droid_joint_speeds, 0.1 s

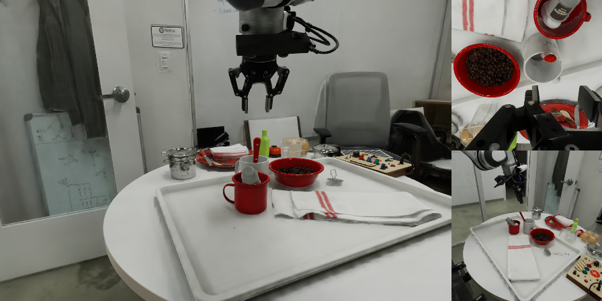R joints -102 -32 113 -118 27 142 25, 626 132 250, 26 -14 -95, 44 90 -1, 45. Camera 117 497 310, 85 -46 -26, -48 -87 -3

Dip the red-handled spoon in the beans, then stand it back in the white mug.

[-0.02, 0.02, 0.03, 0.01, -0.04, 0.01, 0.03, 0.46]
